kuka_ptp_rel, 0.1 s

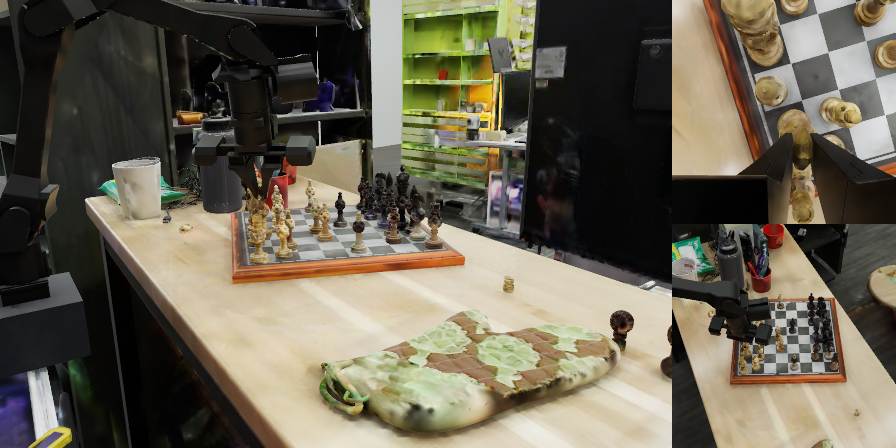R joints -19 105 86 -66 -14 -70, 355 -76 122, 17 20 -97, 78 -62 0, 7. Camera -15 -892 324, 51 81 -28, 84 -54 -1

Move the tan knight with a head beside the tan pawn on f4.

PTP_REL {A1 0.07, A2 0.17, A3 0.24, A4 -0.14, A5 0.03, A6 0.08}
GRIP(0.4)
